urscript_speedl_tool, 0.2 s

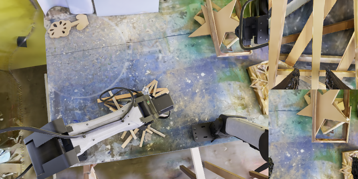R 337 508 275, -6 89 44, 99 -1 15, 94. L -4 769 46, -13 99 0, 86 12 -50, 34. Camera 820, 0 98 20, 100 0 0

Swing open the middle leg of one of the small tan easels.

speedl(in_tool([0.000, 0.000, 0.000, 0.00, 0.00, 0.00]), a=5) # right
rq_move(0) # right
speedl(in_tool([-0.009, -0.004, 0.030, 0.02, -0.03, -0.02]), a=5) # left
rq_move(166) # left
